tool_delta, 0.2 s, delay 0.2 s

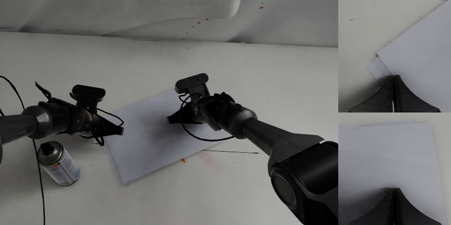R 61 710 454, -20 82 53, 94 1 34, 0. L -189 711 399, 8 92 39, 98 0 -21, 0. Camera 725, 0 85 53, 100 0 0

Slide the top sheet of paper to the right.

R462551487494491508500 L495500502500498501500
